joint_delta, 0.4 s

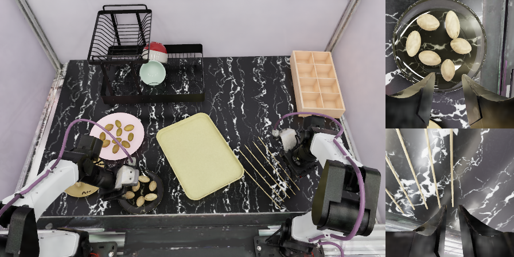R joints -16 85 46 -45 -6 -42, 215 -370 43, 13 7 -99, 45 -90 0, 17. L joints -12 74 37 -45 40 78, 182 186 63, -2 -65 -76, -100 3 0, 38. Camera -151 -25 956, 53 -1 -85, -4 -100 -1

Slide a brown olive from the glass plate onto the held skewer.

R526551493568500520499 L502515475543494496501
